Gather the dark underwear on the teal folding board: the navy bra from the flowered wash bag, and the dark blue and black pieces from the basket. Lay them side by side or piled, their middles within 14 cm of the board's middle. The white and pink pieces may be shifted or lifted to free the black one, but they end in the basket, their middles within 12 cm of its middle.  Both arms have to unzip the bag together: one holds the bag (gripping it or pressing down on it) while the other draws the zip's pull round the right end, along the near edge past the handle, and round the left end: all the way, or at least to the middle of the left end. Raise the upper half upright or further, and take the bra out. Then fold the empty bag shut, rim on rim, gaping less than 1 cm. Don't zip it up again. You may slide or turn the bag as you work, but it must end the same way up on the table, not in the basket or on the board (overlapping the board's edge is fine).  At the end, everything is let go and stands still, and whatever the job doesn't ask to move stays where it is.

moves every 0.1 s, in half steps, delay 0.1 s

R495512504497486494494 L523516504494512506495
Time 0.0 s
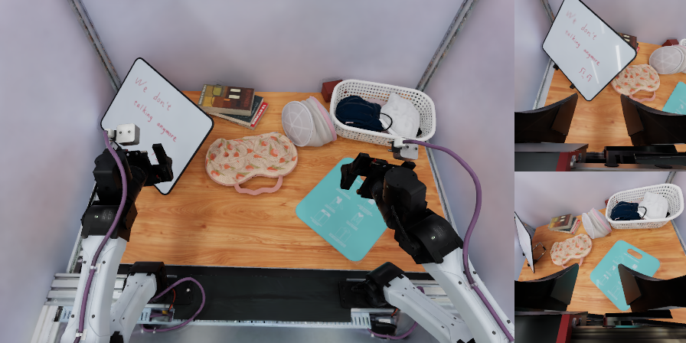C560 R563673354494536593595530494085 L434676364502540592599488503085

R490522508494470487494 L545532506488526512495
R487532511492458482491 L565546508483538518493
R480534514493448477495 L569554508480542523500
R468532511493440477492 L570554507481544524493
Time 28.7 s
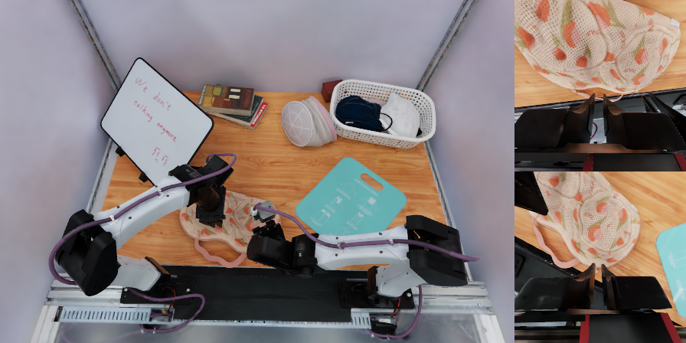C560 R501726325468574559592510538014 L473722334510598519599491493015

R524522470423510485500 L470480445543472506510
R525526469420510486500 L463482444542470508506
R523522465419510487500 L461486444541466510509
R523518460418510489500 L458488445541464513506
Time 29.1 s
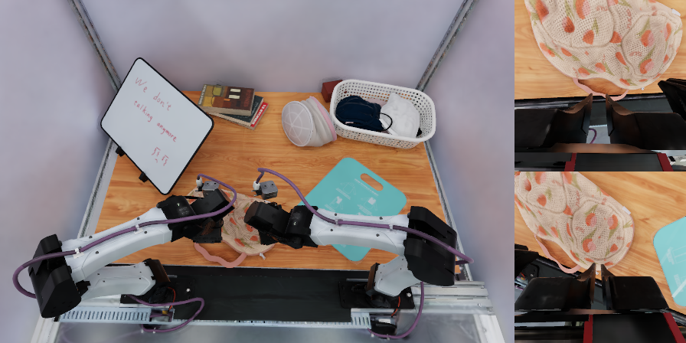C560 R502724331473585546595516526012 L471720326506592538600494497024

R520514458417512491495 L475492453537464512507
R518508457417512491495 L490494457535466511500
R517508452419512492500 L518498473527468509500
R515506446422512494500 L544492484523470504500
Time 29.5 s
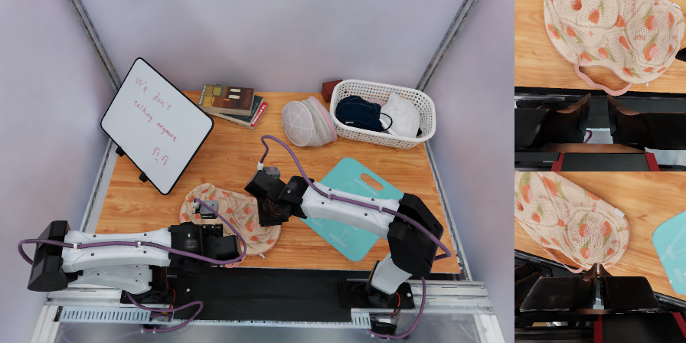C560 R502722337477594527597521511006 L471721316498584554600500503031

R514506441429510495500 L560482493518476497500
R510504439429510495500 L571478493517480491500
R506502443430512496500 L575480486516486496500
R502502445433512495500 L572484484514490499500
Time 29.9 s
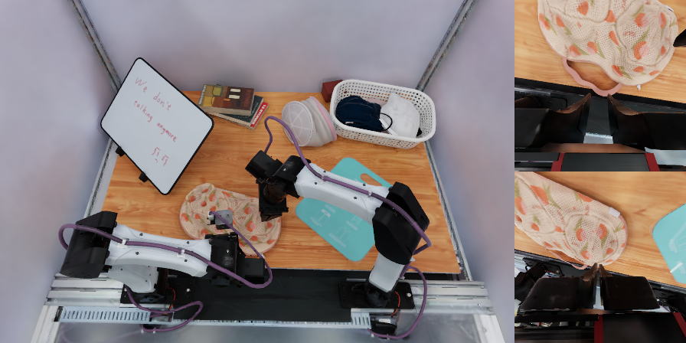C560 R503721340479597510598521500005 L481724314491580560599502513031

R495502449435512497494 L572486484513490501500
R487500451438510496494 L569484485513490501500
R483498450441510498500 L566480486512492503500
R463504457445508498500 L564488486514494504500
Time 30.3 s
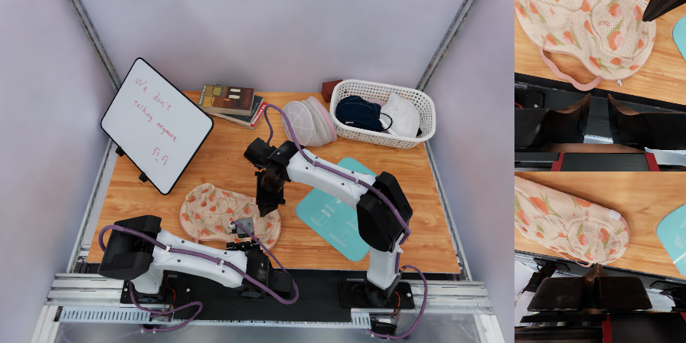C560 R500720343480598498598520491000 L495726311489576564599501517031

R447508460450508498500 L557494490513494505500
R454508457454506499500 L534490494512494507500
R450514455455506497500 L516492500509496505500
R456512449456504495500 L498492503506498506500
